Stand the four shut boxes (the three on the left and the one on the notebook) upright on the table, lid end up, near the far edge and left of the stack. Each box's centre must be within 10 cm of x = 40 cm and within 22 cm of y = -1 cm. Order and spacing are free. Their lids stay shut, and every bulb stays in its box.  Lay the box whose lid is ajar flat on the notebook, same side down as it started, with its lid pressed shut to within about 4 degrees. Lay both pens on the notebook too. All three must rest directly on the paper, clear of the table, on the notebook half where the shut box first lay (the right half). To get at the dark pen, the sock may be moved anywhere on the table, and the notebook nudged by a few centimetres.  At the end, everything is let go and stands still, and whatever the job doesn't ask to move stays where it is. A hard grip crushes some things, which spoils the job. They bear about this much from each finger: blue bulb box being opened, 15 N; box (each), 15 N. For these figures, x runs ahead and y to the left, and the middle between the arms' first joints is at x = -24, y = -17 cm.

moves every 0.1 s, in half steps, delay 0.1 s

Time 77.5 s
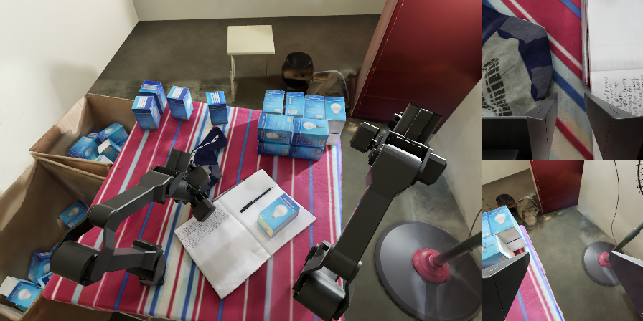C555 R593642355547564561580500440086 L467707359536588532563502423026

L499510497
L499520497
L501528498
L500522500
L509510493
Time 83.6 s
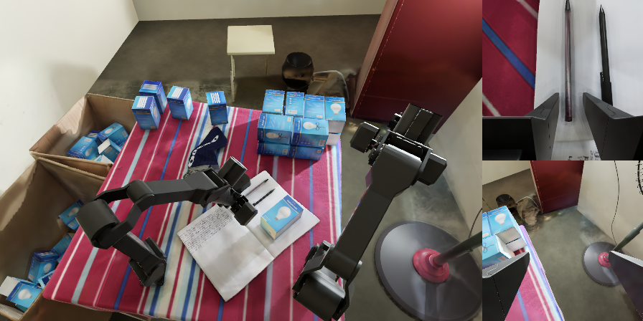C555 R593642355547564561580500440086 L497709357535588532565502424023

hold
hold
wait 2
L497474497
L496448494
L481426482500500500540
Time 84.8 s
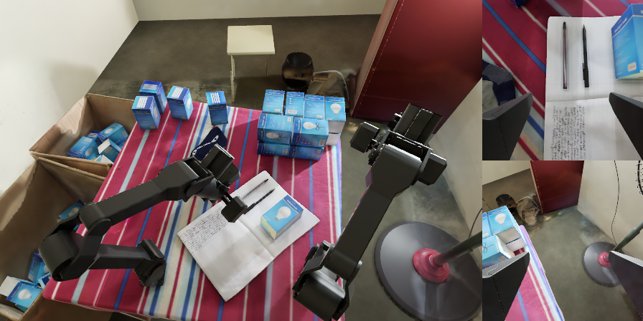C555 R593642355547564561580500440086 L489686349535588532565502424085

L484466486
L495488496
hold
hold
hold
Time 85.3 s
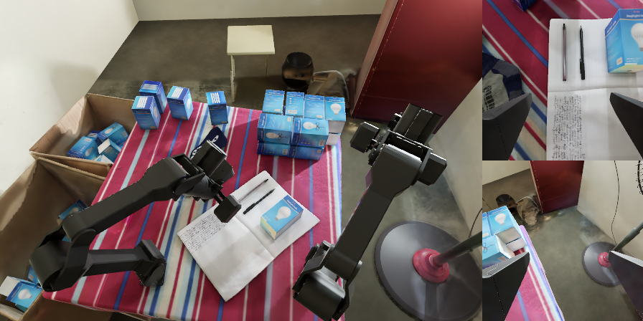C555 R593642355547564561580500440086 L486680347535588532565502424085

hold
hold
hold
hold
hold
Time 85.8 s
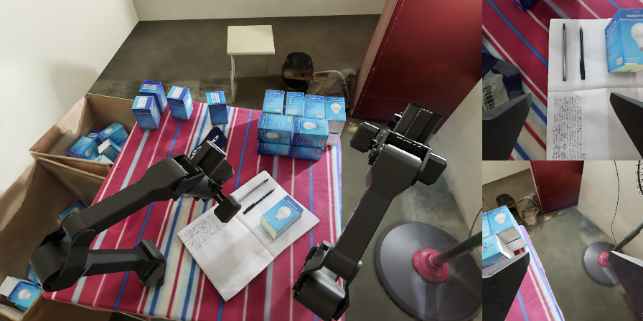C555 R593642355547564561580500440086 L486680347535588532565502424085

hold
hold
hold
hold
hold
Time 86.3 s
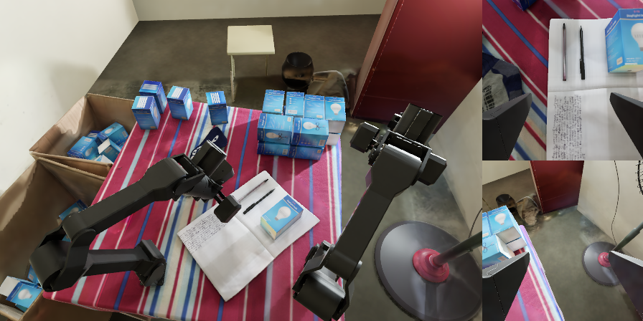C555 R593642355547564561580500440086 L486680347535588532565502424085

done
